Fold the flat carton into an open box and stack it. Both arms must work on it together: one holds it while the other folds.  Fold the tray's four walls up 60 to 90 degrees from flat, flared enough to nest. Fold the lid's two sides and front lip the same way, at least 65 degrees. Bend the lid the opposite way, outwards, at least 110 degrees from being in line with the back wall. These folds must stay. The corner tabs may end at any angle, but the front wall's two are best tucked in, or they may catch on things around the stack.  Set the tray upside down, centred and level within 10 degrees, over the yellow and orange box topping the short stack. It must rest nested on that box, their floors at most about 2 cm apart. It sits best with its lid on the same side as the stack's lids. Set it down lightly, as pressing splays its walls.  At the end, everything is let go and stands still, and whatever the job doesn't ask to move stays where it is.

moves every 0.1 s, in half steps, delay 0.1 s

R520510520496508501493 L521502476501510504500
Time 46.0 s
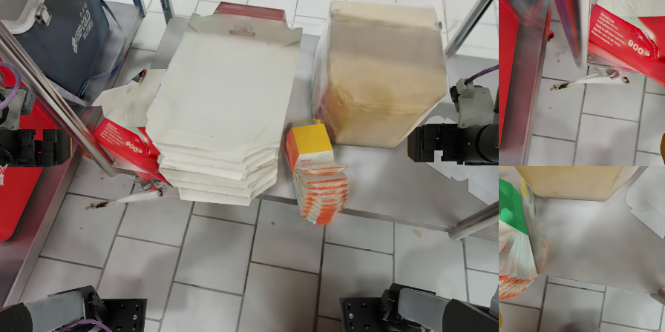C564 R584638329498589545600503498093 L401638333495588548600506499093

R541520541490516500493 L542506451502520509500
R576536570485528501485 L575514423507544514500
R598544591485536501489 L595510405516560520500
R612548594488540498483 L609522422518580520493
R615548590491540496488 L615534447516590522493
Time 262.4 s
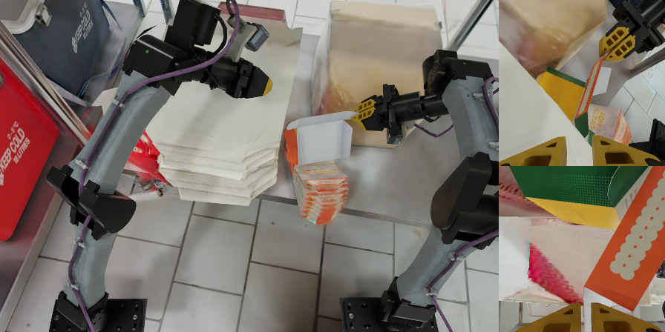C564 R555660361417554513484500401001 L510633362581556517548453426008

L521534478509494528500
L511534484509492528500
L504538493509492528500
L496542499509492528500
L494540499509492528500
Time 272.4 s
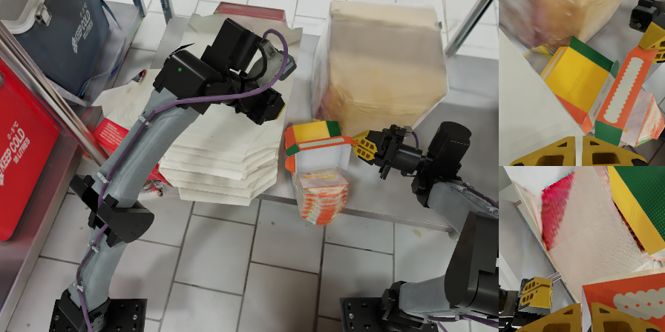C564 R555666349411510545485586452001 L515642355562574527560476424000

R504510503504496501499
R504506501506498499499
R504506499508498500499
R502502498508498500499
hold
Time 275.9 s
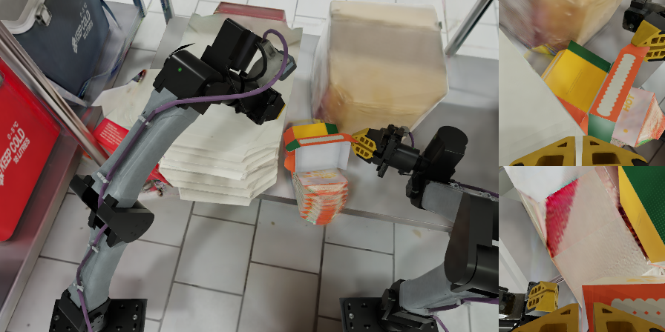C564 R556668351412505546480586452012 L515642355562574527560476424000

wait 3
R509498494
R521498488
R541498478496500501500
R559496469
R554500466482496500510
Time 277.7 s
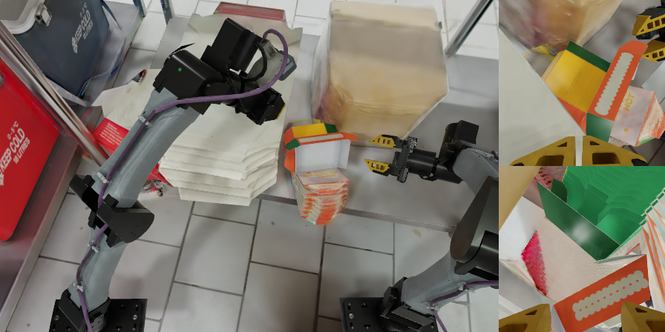C564 R568679349414531540479550416038 L515642355562574527560476424000

R498516487439506508505
R494516491437504508507
R490514490439504508505
R490506488449504508500
R491502486453504509505
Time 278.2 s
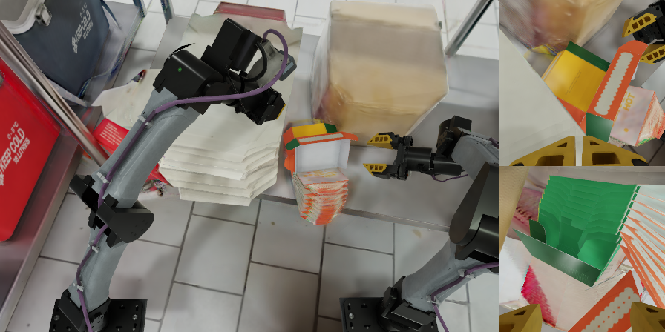C564 R568685350415541531477524406047 L515642355562574527560476424000

R491500486455506509505
R490502490453506509500
R490498488461504511500
R492496490464504509500
R492496488464504509500
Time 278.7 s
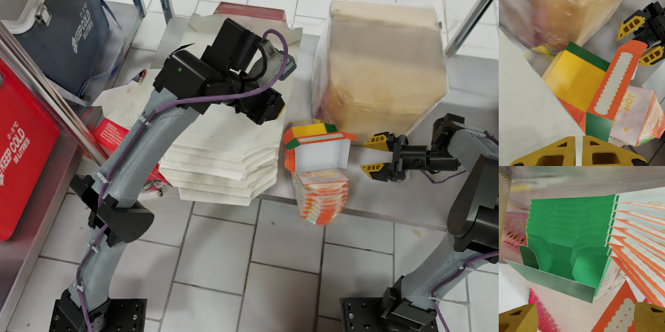C564 R567688350415546526475508403051 L515642355562574527560476424000

R490492488467504510500
R490488488474502509500
R493484486480502510500
R494482489482502509500
R494482489484502509500
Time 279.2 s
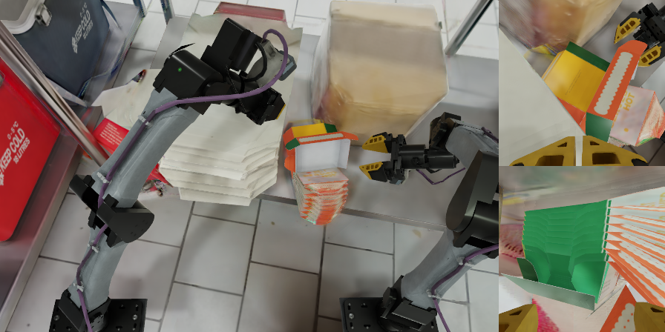C564 R567689350415547523475501403051 L515642355562574527560476424000

R494484489484502509500
R494486489486502507500
R494490489488502508500
R494492491491502506500
R495492493495502505500
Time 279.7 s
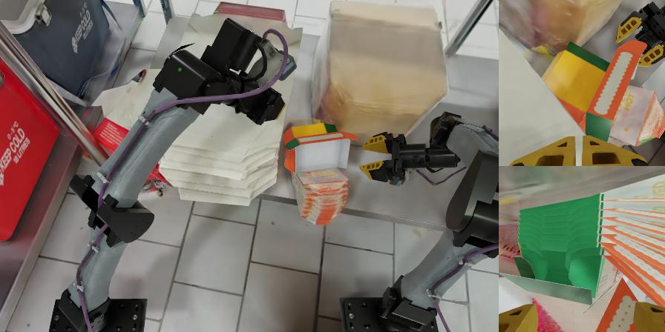C564 R567688349414547521474495404051 L515642355562574527560476424000

R496494497
R498494500
R498494502
R498496502
hold
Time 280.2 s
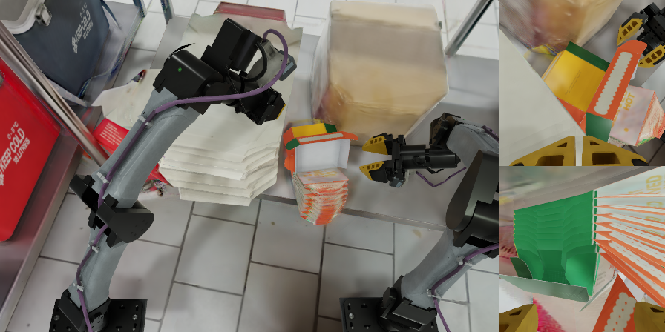C564 R566687349414546520474493404051 L515642355562574527560476424000

hold
hold
hold
R491502502500500498505
R481506504498500498505
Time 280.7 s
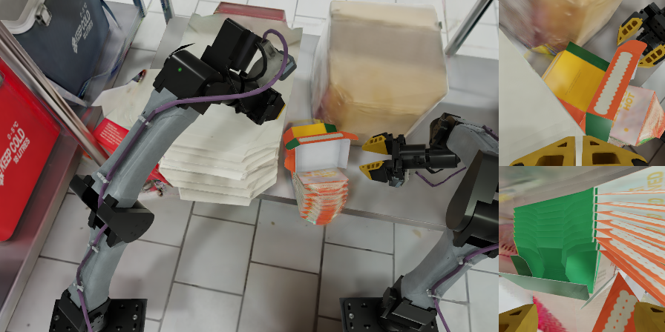C564 R566687349413545520473492404053 L515642355562574527560476424000

R472510507
R470510508501502494500
R482506511503502495500
R487498514505502493500
R491496515508504491500
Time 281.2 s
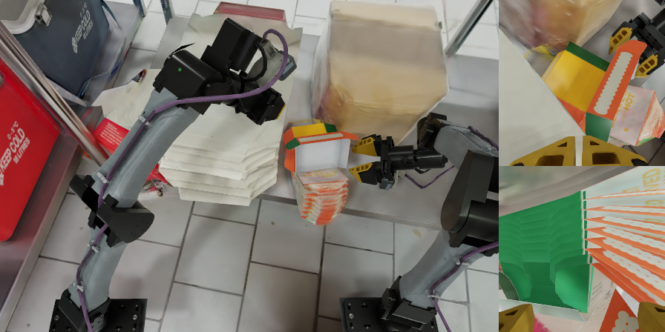C564 R560690349413546517474487404055 L515642355562574527560476424000

R489498512508502491500
R492498509508502491500
R494500511508502491500
R494500509508502491500
R494500509508502491500
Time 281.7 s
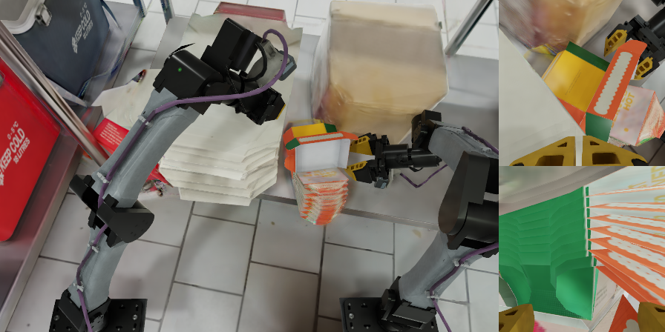C564 R557691350413546518473486405055 L515642355562574527560476424000

R496498509508500489500
R500498508508500489500
R504498509510500490500
R507498507510500490500
R507498507510500490500
